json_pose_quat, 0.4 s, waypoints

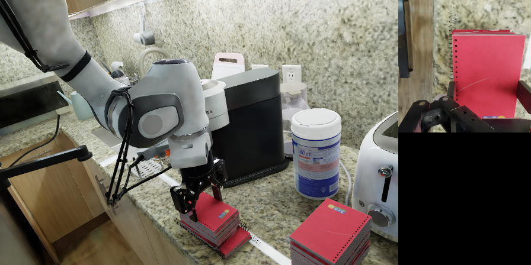R 538 81 76, 0 0 -100, 100 9 0, 76. Camera 302 -333 498, 48 76 -43, 77 -60 -20
{"arm": {"position": [0.538, 0.081, 0.076], "rotation": [0.003, -0.674, -0.739, 0.000], "gripper": 0.076}}

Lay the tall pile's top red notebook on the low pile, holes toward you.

{"arm": {"position": [0.539, 0.080, 0.100], "rotation": [0.003, -0.642, -0.767, 0.000], "gripper": 0.088}}
